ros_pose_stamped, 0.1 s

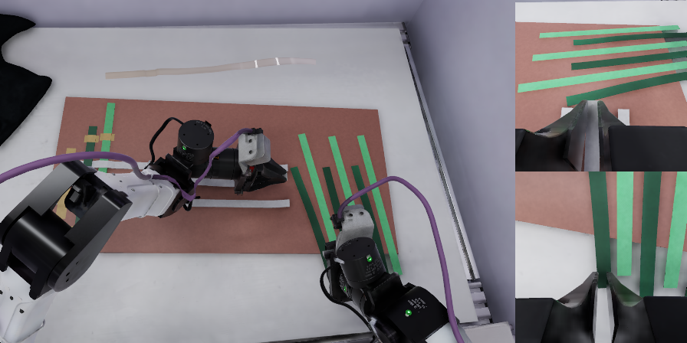R 164 -237 35, 57 9 -82, 16 -99 0, 8. L 342 -144 71, -1 -99 -11, -100 1 1, 14. Camera 18 -1 847, 39 -12 -91, -4 -99 11
right_pose: {position: {x: 0.1638, y: -0.2366, z: 0.0353}, orientation: {x: -0.950, y: -0.076, z: -0.302, w: 0.024}}
right_gripper: {position: 0.0079}
left_pose: {position: {x: 0.3424, y: -0.1435, z: 0.0708}, orientation: {x: 0.529, y: -0.525, z: 0.467, w: 0.477}}
left_gripper: {position: 0.0136}

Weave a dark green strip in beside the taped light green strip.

right_pose: {position: {x: 0.1664, y: -0.2342, z: 0.0472}, orientation: {x: -0.947, y: -0.085, z: -0.309, w: 0.028}}
right_gripper: {position: 0.0086}
left_pose: {position: {x: 0.3421, y: -0.1433, z: 0.0803}, orientation: {x: 0.519, y: -0.521, z: 0.472, w: 0.487}}
left_gripper: {position: 0.0063}
